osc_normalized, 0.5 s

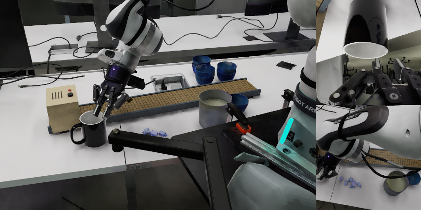R 426 410 121, -50 58 -64, -76 -66 -1, 30. Camera -384 528 667, 79 -30 -54, -36 -93 0

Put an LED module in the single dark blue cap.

[0.019, -0.287, -0.006, -0.365, -0.376, 0.121, 0.31]
